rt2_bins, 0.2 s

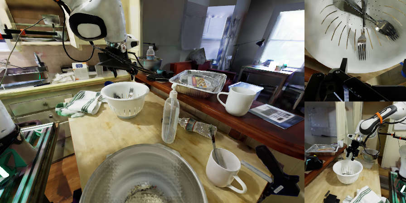R 476 135 226, 20 40 -90, -82 57 7, 88. Camera 327 -501 424, 40 79 -46, 90 -43 4

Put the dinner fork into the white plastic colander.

1 128 128 128 128 128 128 0
